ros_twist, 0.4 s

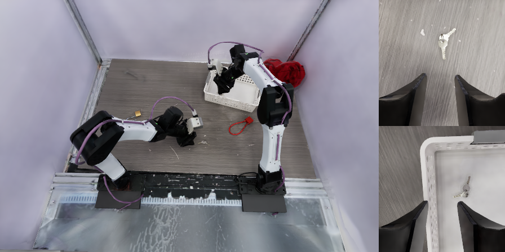R 462 -135 112, 16 54 -83, 95 -30 0, 41. L 205 2 52, 14 -78 -60, -97 -23 7, 37. Camera -192 26 909, 48 -1 -88, 2 -100 2

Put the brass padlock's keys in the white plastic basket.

right_twist: {linear: {x: -0.020, y: 0.012, z: -0.006}, angular: {x: -0.02, y: -0.01, z: 0.03}}
right_gripper: {position: 0.048}
left_twist: {linear: {x: -0.023, y: -0.052, z: -0.008}, angular: {x: 0.03, y: 0.00, z: -0.02}}
left_gripper: {position: 0.036}
